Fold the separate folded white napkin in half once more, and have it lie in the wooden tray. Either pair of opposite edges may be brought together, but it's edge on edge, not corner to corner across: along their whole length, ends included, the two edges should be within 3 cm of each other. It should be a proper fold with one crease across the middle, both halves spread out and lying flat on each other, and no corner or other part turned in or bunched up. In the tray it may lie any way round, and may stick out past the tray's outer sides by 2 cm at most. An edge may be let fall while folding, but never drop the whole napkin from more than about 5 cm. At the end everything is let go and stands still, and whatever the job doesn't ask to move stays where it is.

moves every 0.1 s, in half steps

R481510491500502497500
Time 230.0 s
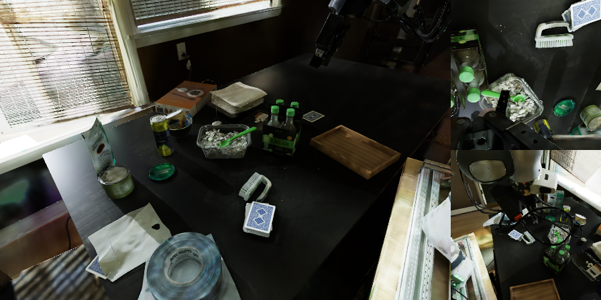C537 R550552394467594494448477418088e642455308

R463518483
R440530472501506494500
R421538466501508494500
R413544462500508493500
R434534474499508496500
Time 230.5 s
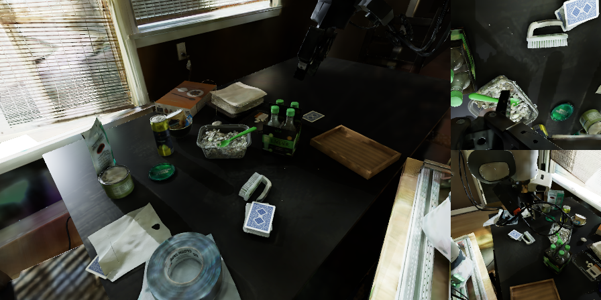C537 R540557388471595495446479418088e637453311

R435534475499508496500
R431532476499508496500
R420534471501510494500
R435526478499508496500
R430528479499508496500
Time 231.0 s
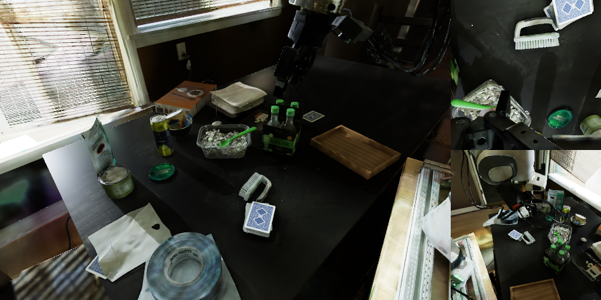C537 R529563382474597496443481420088e628450316

R426528480499508496500
R414532473499510496500
R429524480499508496500
R426528480499508496500
R422530478499508496500
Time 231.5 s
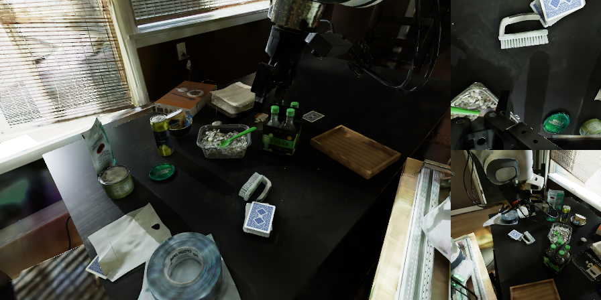C537 R518569377478597497439484422088e618448320

R411534473499510496500
R429528480499508496500
R425530478499508496500
R422532478499508496500
R411536473501508494500
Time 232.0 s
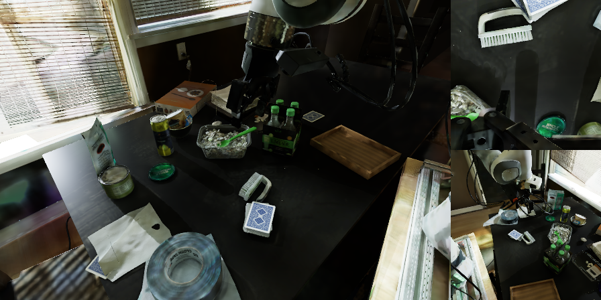C537 R507574371481598497436486425088e606448324

R429528480500506497500
R426532480501506494500
R423534479501508494500
R412536475503508493500
R429528480502506496500
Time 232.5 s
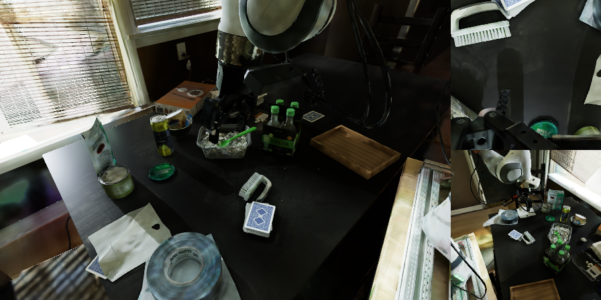C537 R495580366485599498433488427088e594450328

R426532480501506494500
R422534478501508494500
R412536475503508493500
R430528479501506494500
R428532476501506494500
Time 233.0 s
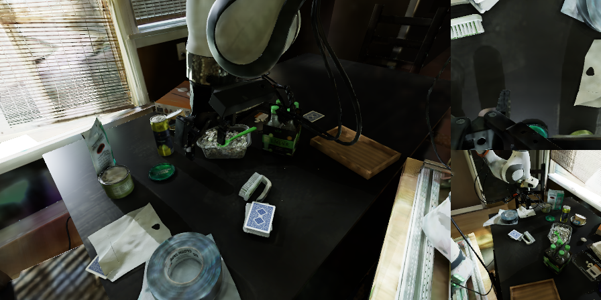C537 R483586360487599498430490429088e582454331

R425534475503508493500
R416538472501508492500
R434530477501506492500
R431532476500506490500
R428532476500508490500
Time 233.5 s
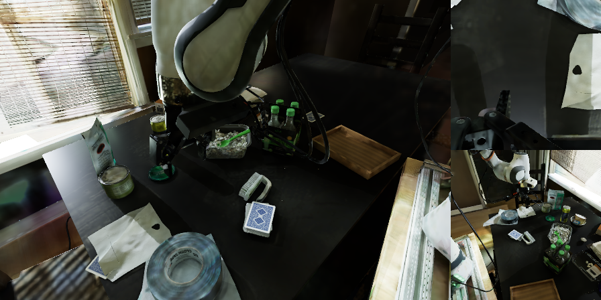C537 R471592355490600499428492431088e571460332

R418536473500508490500
R436528480501506492500
R433532479501506492500
R429534477503506490500
R424534476502508489500
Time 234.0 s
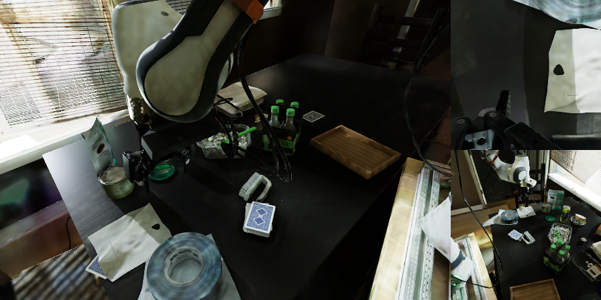C537 R460598349494600498425494434088e561467332

R435528483503506490500
R441526486503506490500
R450524492504506492500
R454520494504506492500
R459516495504504492500
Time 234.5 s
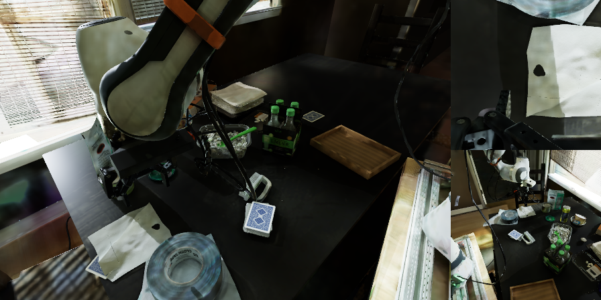C537 R450603344497600498423496436088e553474331

R465514496504504495500
R470510500504504495500
R476508500504504495500
R478506501504504495500
R480506500504504495500
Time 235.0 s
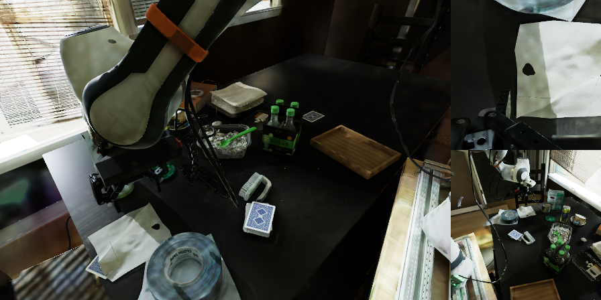C537 R446605343498600498423497437088e549479331

R480506500505504494500
R486504501505502494500
R490502503504502495500
R494500505505502496500
R496498508
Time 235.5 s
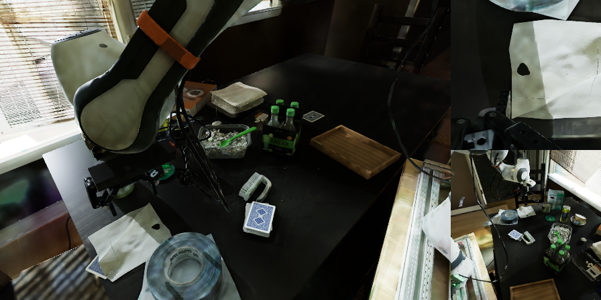C537 R444606342499600498422498437088e548481331

R497498507
R497498507
R498498504
hold
hold
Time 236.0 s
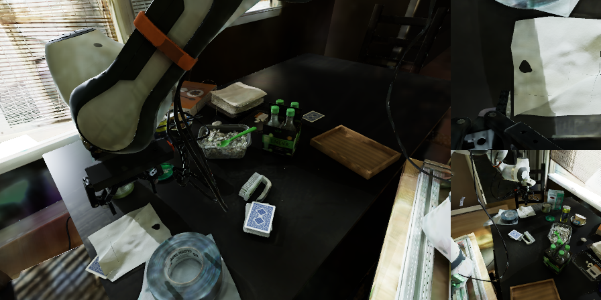C537 R444605343500600500422500438088e547481330

hold
hold
hold
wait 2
R503516508500500500460
R507532513500500500460
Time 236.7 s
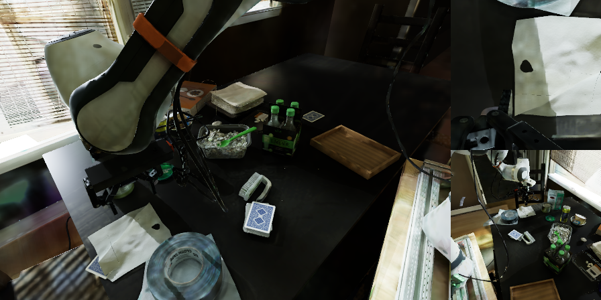C537 R444606343501600500422501438081e547482330

R509558523500500500463
R510578530498500501473
R504574529498498504482
R502580533498498504492
R500582534499496506500
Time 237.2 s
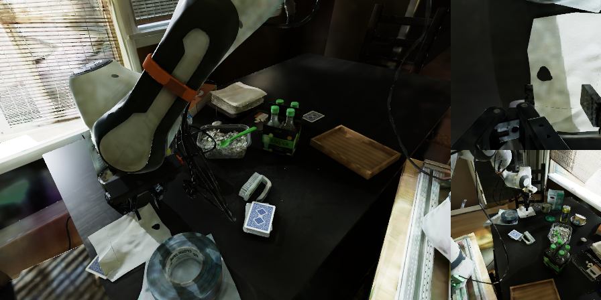C537 R447619348503600501421503439048e543487332

R497568530497496507500
R494564519497496507500
R490558510497496507500
R488550504497496507500
R486544501497496507500
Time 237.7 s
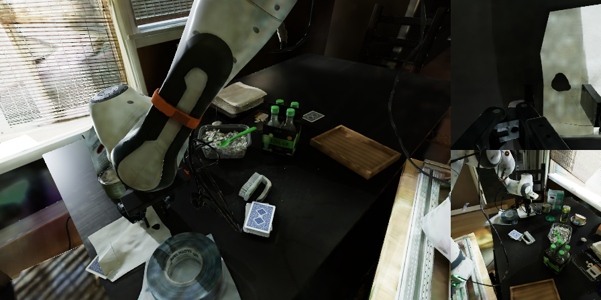C537 R448631351503600501421503439049e540494334

R486534501497498507500
R486526501497498507500
R487518502496498505500
R488512501496498505500
R490508500496498505460
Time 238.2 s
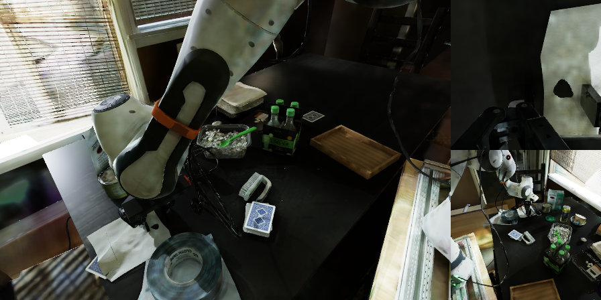C537 R447634351502600501421503439047e539497334

R493508500498498504460
R494510499498498504460
R497512500498498504464
R499512498497498502473
R500512497497498502482
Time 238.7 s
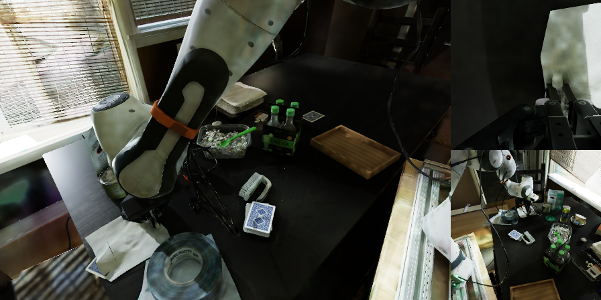C537 R446634351501600501421502438009e538497334

R502512496497498502491
R502512496498500501492
R502510496498500501492
R502510496
R502510496
R502510496
R502510496
R502496496
R502484496
R496454495
R492424496
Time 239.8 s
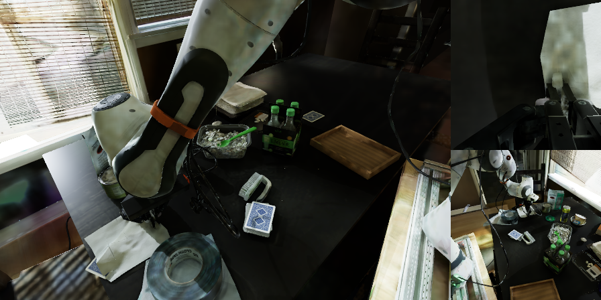C537 R446633352501600501422501438009e539496334

R484382495
R481346494
R484324492
R490318490
R505328489
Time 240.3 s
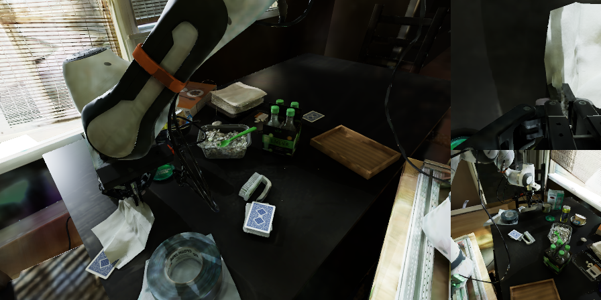C537 R440611352499600501422500438009e543488333

R516342491
R528356497
R536364501
R544372510
R552378514
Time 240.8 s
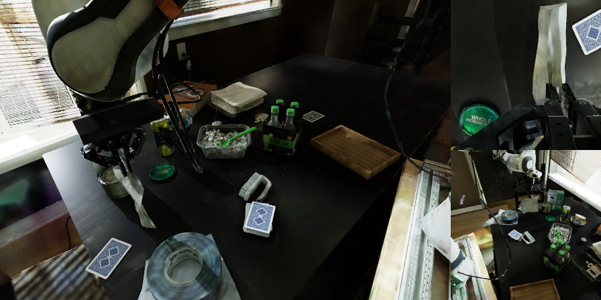C537 R440588353499600501422500438009e550478332

R550410511
R546440502
R539466496
R534478493
R530480493
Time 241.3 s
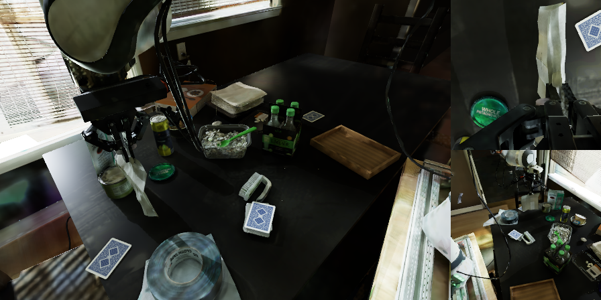C537 R443582355499600501422500438009e554474332

R527478493
R524476495
R519478496
R512486499
R504496499
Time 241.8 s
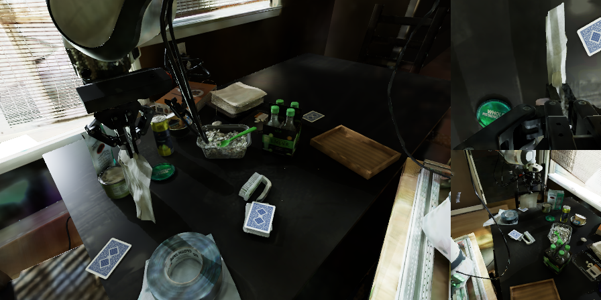C537 R446578354500600500422500438009e556471331

hold
R497508500
R496506501
R493504500
R491504501
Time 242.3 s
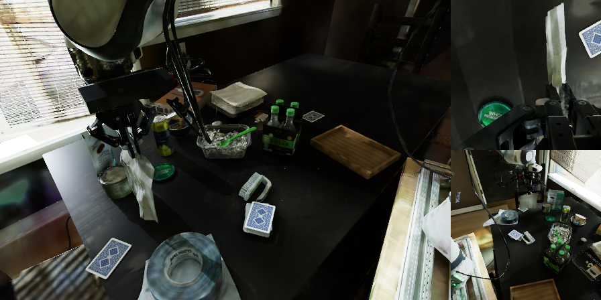C537 R447579354501600500422501438009e557470331

R491502501
R491502501
R491502501
R491502501
R491502501
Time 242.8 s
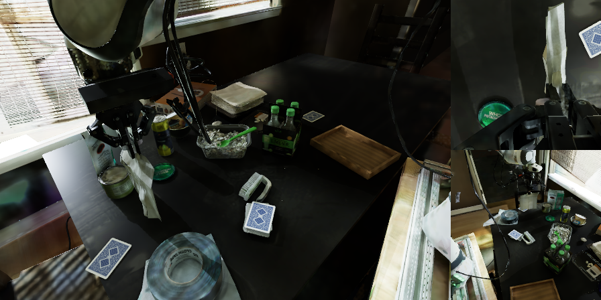C537 R447579354501600500422501438009e557471331

R491502501
R491502501
R494502502
R496502501
hold
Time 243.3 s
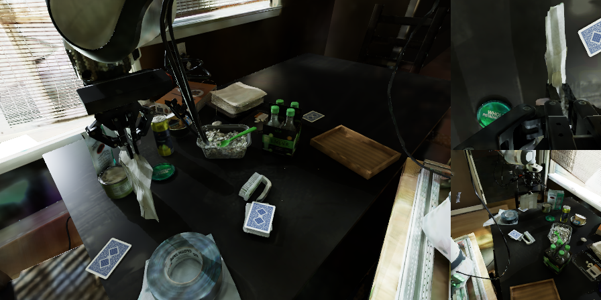C537 R446579354501600500422501438009e556471331

hold
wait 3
R520492508
R538484515
R564474520
R591466523498502501492
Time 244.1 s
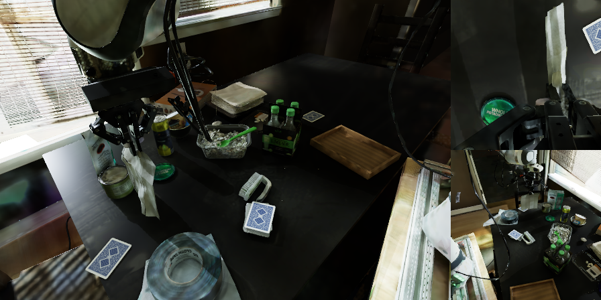C537 R448578357501600501421501438009e558470331

R610460522
R595464512
R602470508
R607476504
R618480506
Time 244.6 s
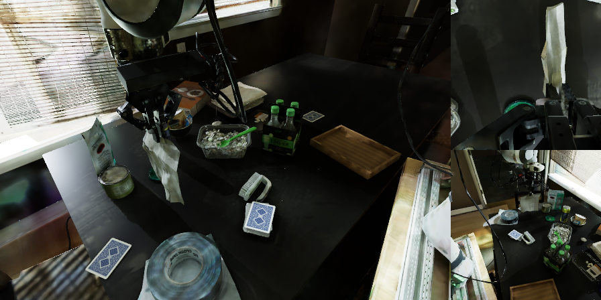C537 R461574361501600500421501439009e568462331

R598484503
R601484503498502501492
R606486500
R617488502
R596488500
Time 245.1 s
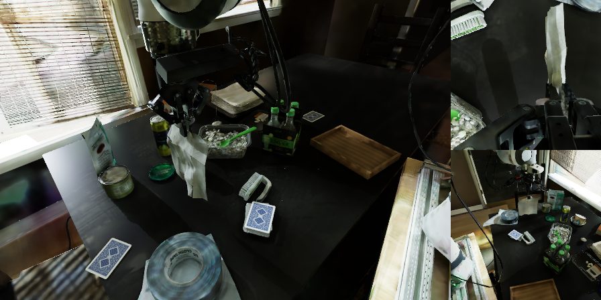C537 R476572364501600500420501440009e579456330

R600488499
R605488498
R616490500
R596490500
R599490500501500502492
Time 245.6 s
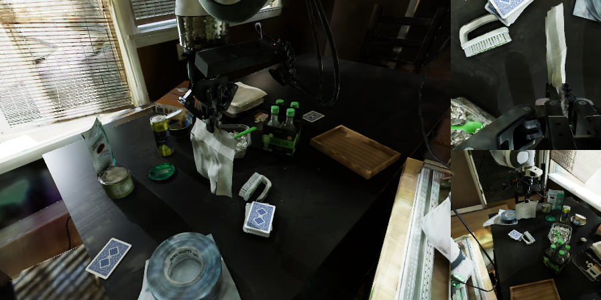C537 R490572365501600499420500441009e590452329

R603490502
R614492504
R594492504
R598492503504500502492
R604492504
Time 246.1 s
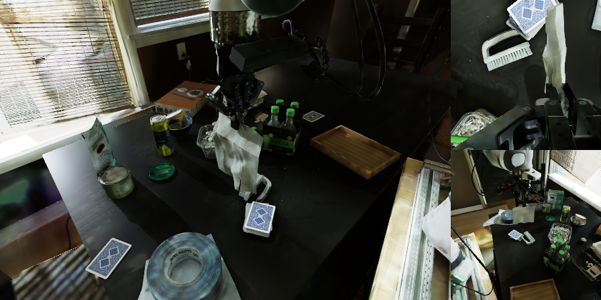C537 R504571367501600497419499442009e600449327

R615494505506498501492
R595494505506498501492
R596494507507498503492
R600494509507498503492
R611496511
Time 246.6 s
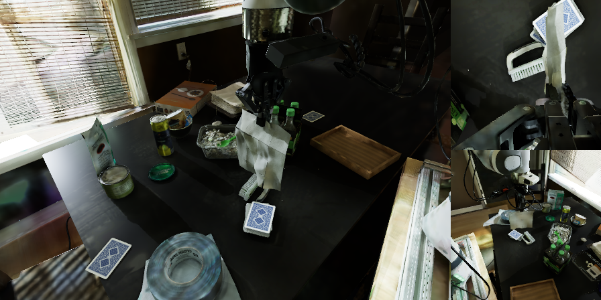C537 R518571369501600498418500443009e612448324

R592496508
R593496509
R597496511
R609500517504498502492
R590498511
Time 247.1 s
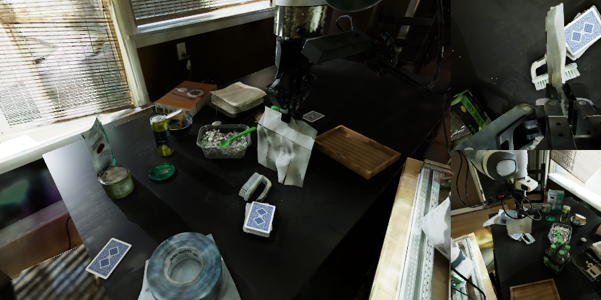C537 R533571372500600498418499443009e623449320

R592498515
R596498517
R607502521504500499492
R589500514
R591500516
